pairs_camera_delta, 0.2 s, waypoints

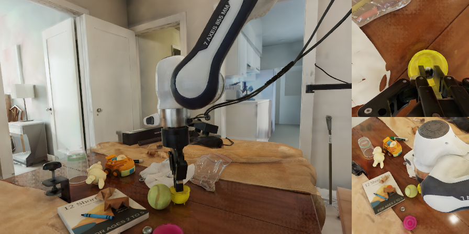R 7 192 532, 6 99 10, 21 8 -97, 18. Camera 297, -3 -99 -11

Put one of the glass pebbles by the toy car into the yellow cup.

position x=+2 y=-3 z=-1 rotation rx=+0.8 ry=-1.6 rz=+1.3 grip=-18
